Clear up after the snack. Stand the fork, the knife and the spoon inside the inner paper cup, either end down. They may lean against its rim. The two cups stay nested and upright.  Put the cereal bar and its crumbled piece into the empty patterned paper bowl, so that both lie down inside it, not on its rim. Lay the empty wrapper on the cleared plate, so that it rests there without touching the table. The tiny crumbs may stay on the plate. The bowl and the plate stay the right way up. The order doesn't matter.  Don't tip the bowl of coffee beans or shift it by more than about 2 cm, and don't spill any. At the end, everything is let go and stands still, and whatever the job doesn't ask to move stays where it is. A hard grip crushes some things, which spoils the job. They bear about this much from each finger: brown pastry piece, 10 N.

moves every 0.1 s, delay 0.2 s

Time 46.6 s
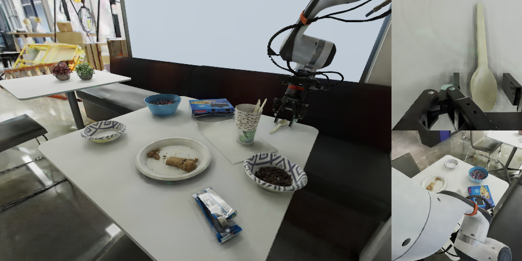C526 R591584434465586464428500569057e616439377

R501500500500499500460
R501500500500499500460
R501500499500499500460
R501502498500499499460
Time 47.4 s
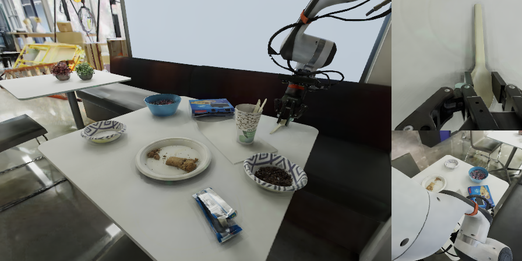C526 R591583435464586464428500570030e616438377

R501502499
R501502499
R501502499
R501502499
R501483498503500496490
R501463498506500493490
R499441496510502489490
R497424493513503486490
R496414487515505483490
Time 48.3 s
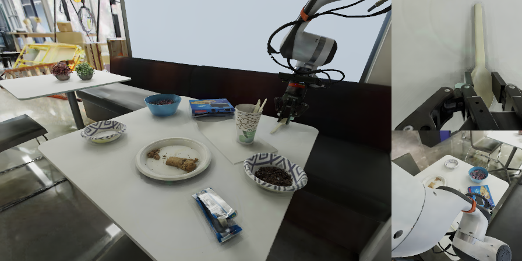C526 R591580435467589467428499569030e614433374

R497412481516507482490
R496413477516508481490
R496416475516508481490
R493420474516508481490
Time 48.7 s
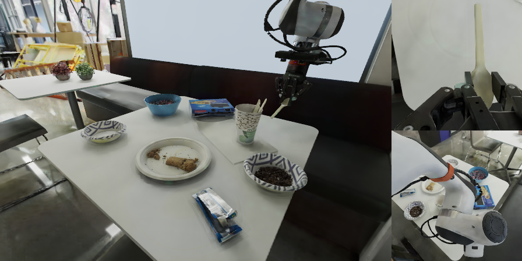C526 R589558435482597483431500573030e609415359

R490423475516509481490
R485428474516509482490
R481433475516509482490
R476440474516509481490
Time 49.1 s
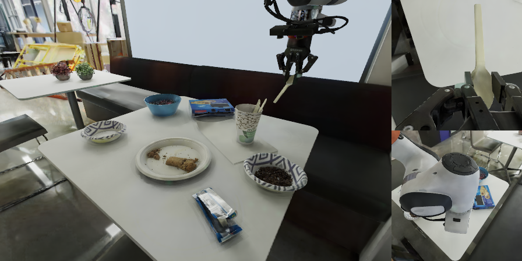C526 R587536429502600500437502577030e608399339

R474445474515510480490
R483460483511508486490
R493474494507505492490
R503485503504503495490
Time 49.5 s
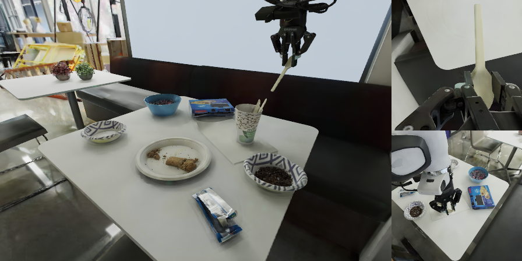C526 R578520420521597514442501582030e613392325

R508490507503503496490
R508491508502502497490
R507490508502502497490
R505490508502501498490
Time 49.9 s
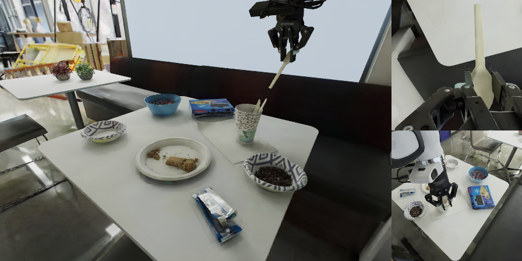C526 R576518418525595517444500583030e614391322

R502491507
R499494505
R498498502
R498500501
